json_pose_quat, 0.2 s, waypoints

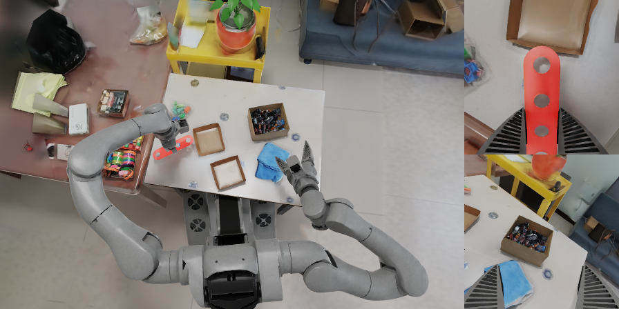R 378 -266 248, 79 0 -61, 30 -88 38, 119. L 499 234 78, 2 5 -100, -93 -36 -4, 48. Camera 31 -15 1329, 31 -1 -95, -8 -100 -1
{"right": {"position": [0.378, -0.266, 0.248], "rotation": [0.108, 0.869, 0.224, 0.428], "gripper": 0.119}, "left": {"position": [0.499, 0.234, 0.078], "rotation": [0.027, -0.823, 0.567, 0.004], "gripper": 0.048}}

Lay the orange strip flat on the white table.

{"right": {"gripper": 0.120}, "left": {"position": [0.464, 0.247, 0.078], "rotation": [0.035, -0.829, 0.556, 0.048], "gripper": 0.044}}
